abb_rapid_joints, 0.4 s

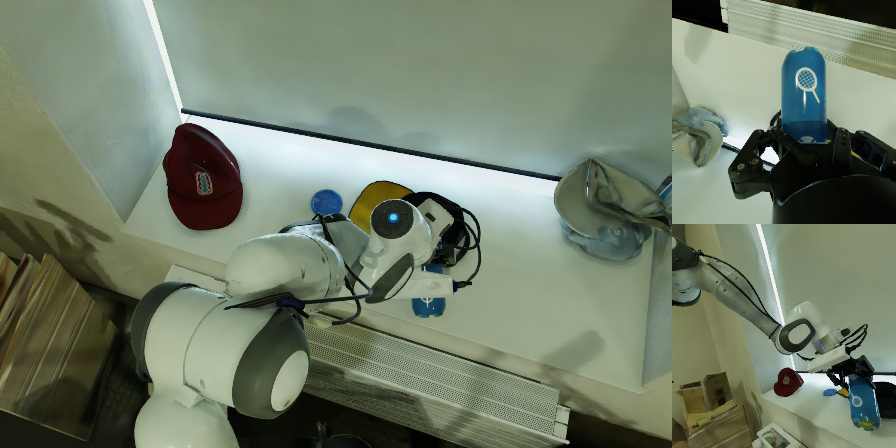R joints 10 24 -40 -129 17 165 -39, 514 -346 123, 18 -30 -94, 8 95 -28, 73. Camera 6 -155 1282, 46 0 -89, 0 -100 0
MoveAbsJ [10.0,24.2,-40.3,-129.1,17.4,165.1,-39.2], vmax, fine, tool0;
g_MoveTo 73.3;

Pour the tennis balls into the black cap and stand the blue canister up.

MoveAbsJ [12.8,29.7,-44.5,-124.6,15.0,162.1,-34.3], vmax, fine, tool0;
g_MoveTo 33.9;
